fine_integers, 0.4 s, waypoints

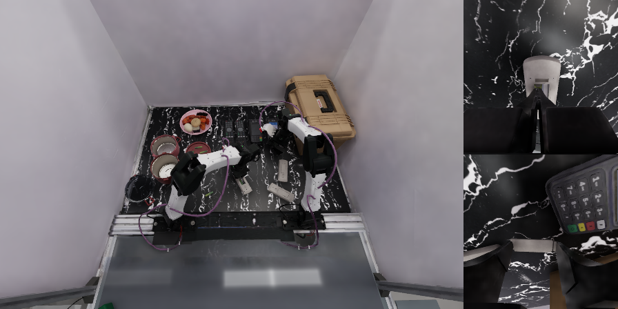R 396 -241 34, 9 18 -98, 89 -46 0, 61. L 222 -6 38, 19 9 -98, 44 -90 0, 0. Camera -179 32 952, 50 0 -86, -1 -100 0
39562,-24118,3435,-25798,-15729,-2679,6107,22234,-583,3846,-29957,-6948,-3187,0

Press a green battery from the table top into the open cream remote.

39573,-24109,3444,-25799,-15731,-2705,5554,21529,678,373,-29176,-6621,-2749,0
